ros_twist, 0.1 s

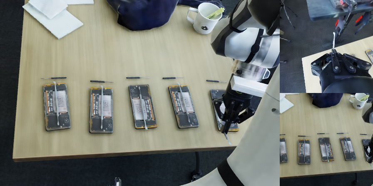R 360 -234 65, -57 16 -81, 26 97 0, 5. Camera -32 211 850, 53 -21 -82, -9 -98 19

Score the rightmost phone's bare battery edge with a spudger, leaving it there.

twist: {linear: {x: 0.088, y: -0.046, z: -0.011}, angular: {x: -0.20, y: -0.75, z: 0.25}}
gripper: {position: 0.000}
